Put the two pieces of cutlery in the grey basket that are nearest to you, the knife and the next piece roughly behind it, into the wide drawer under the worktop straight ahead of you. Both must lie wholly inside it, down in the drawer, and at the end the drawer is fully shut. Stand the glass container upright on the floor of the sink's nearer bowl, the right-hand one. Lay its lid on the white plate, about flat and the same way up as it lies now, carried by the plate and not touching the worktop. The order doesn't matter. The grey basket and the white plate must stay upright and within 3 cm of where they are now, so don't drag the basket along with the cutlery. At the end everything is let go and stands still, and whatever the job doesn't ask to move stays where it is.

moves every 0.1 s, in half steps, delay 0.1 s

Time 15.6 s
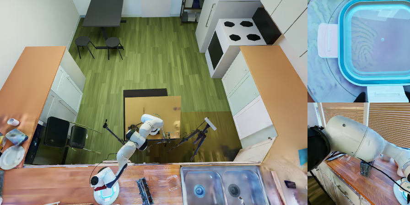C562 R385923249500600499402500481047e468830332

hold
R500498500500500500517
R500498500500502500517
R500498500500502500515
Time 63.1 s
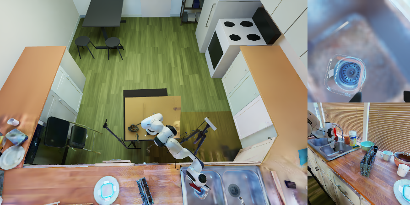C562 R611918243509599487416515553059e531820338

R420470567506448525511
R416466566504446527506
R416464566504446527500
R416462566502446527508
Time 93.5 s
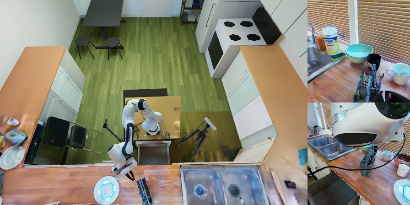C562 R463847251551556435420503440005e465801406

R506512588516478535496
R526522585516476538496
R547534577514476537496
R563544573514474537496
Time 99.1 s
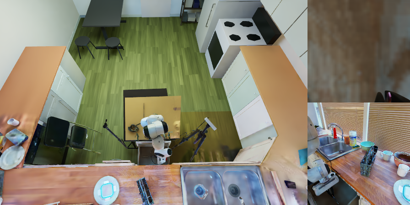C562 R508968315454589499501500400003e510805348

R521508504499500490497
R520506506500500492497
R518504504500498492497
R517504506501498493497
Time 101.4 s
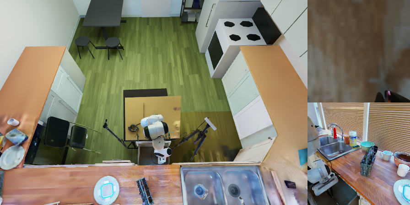C562 R511970316459591500501501400003e511806347

R499496496497500500529
R499496496497500500529
R499496496499500501521
hold
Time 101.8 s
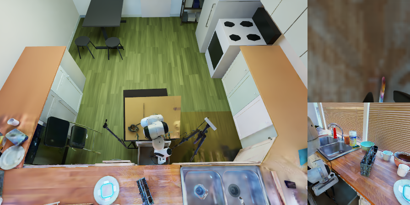C562 R511970315459591500501500400030e511806347

hold
hold
hold
hold
hold
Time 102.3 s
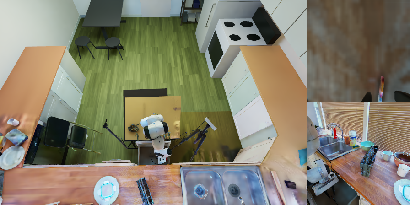C562 R511969315458591499501500400032e511805347

hold
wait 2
R501464499
R501424499
R500388500
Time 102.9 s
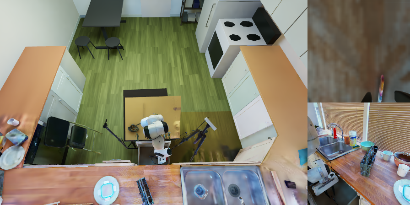C562 R511968315458591500501500400032e510804350

R499362501
R497350506
R496348510
R496352510
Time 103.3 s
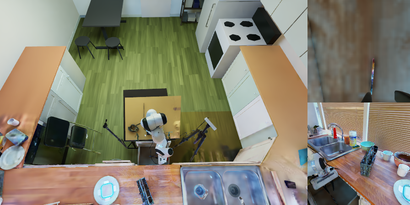C562 R511952314457590501500501400032e507796367

R497354511
R501360507496498496500
R506362506496500496500
R503374494493510493500
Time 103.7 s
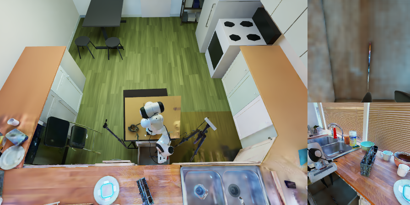C562 R510931314456590501500500400032e502791390

R500384483491518492500
R496396465490528490500
R493406451490536490500
R491414441489542489500
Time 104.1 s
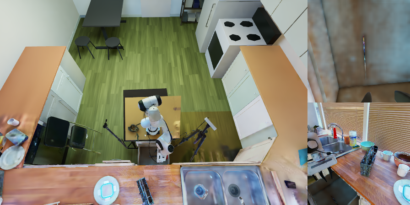C562 R508914313458591500490496401032e497792406

R488420435489546489500
R488424432487550490492
R487424431487552490492
R488424429487552490495
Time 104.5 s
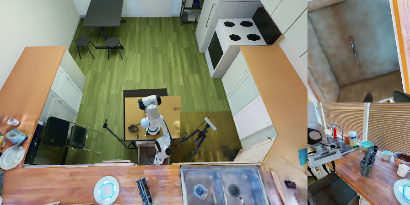C562 R505902306462592503470490405027e496793408

R490426428489554492500
R490428425489554492500
R490430422489554492500
R490432419489554492500
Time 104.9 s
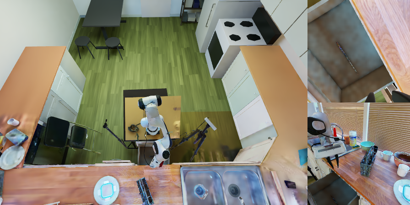C562 R502891299465594504450486414024e497793408

R488434418489554492500
R485438415489556492500
R485440412489558492500
R484444411490558490500
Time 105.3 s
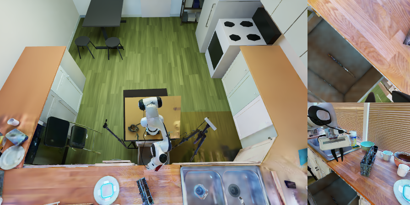C562 R498879291471595505428482433024e498792403

R484448408490560490500
R484456408490560490500
R484460408489560492500
R484468408489560492500
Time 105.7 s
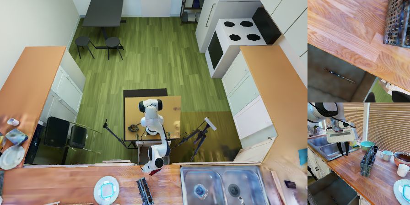C562 R494869282476597506412481456024e499791397

R484472408489558492500
R482476407489558492500
R481480408487560490500
R480488407489560489500
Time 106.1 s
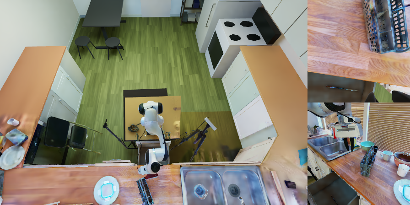C562 R491864273481598504403482482024e500791390

R480492407489560489500
R480498407490560490500
R478502405489560492500
R478510405489558492500
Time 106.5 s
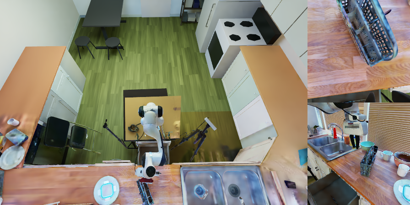C562 R488860264486599502402486511024e499792383

R480514404487558490500
R478520403486558492500
R477524398484560490500
R475526397483560492500
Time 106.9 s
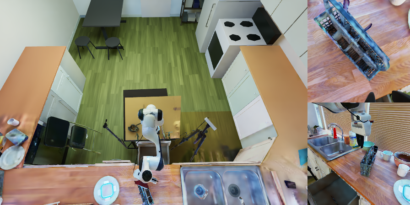C562 R484860256490599499408491537024e499793376

R475528397483558492500
R474528398483558492500
R475528400484558490500
R477528404486556492500
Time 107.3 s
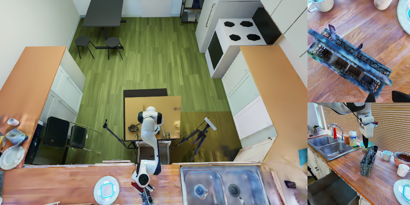C562 R481862246492600494421497561024e498794370

R480528410487550493500
R481526417489544494500
R488524432490530496500
R490522439493526496500
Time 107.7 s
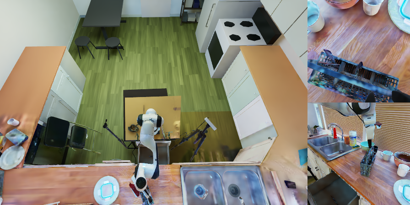C562 R478864238493599490436503577024e497796364

R491520443493524496500
R491520446493524496500
R490522445491522497500
R493522451493518496500
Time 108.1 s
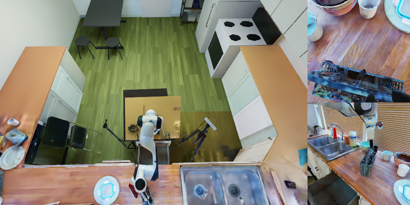C562 R477864235493599489443505582024e497797362

R493522451493518496500
R493522451493520496500
R493522453494516497500
R496522459496512499500
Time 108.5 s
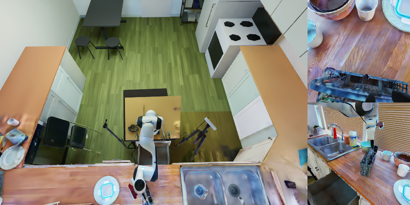C562 R476864233493599487449508586024e497798360

R497522463496508499500
R498520465496508499500
R497520466496506499500
R498520467499506499500
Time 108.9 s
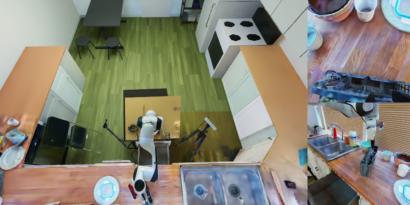C562 R476865232493599486451509587024e497798359

R497518472
R500514477
R500506486
R503500494
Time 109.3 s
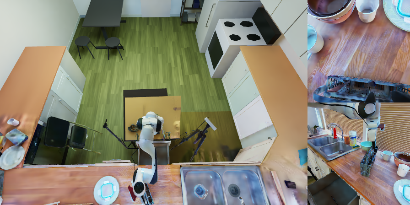C562 R475867228493599486453509588024e497800356

R504494501
R503494506
R503496508
R501498510
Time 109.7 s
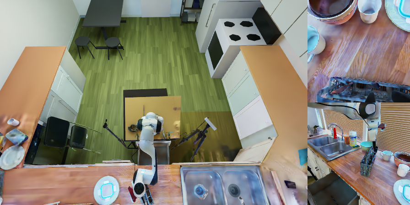C562 R476867227493599486454510588024e497800355

R501500510
R501500510
R501500510
R501500510
R501500510
R501500510
R501500510
R501500507
R500500506
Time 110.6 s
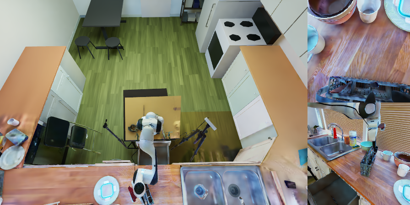C562 R476867227493599486454509588024e497800355

hold
hold
hold
hold
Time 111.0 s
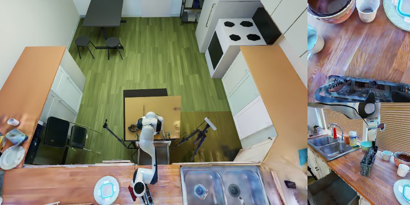C562 R476867228493599486454509588024e497800356

hold
R499524493
R499546490
R497562486
R496570479
R494570475
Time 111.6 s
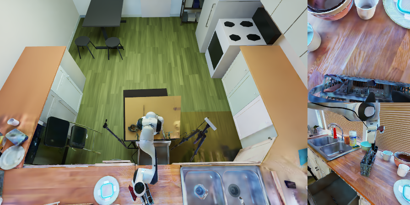C562 R476872229494599488454508588024e497800356

R493566473
R491560472
R493550473
R493542473494500500500
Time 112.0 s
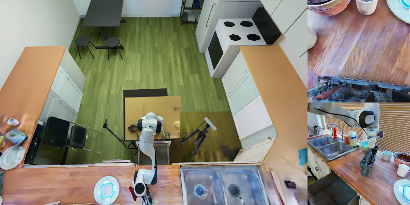C562 R476881228494599488453508588024e497801354

R494530475494500500500
R494526477
R494524477
R494524477
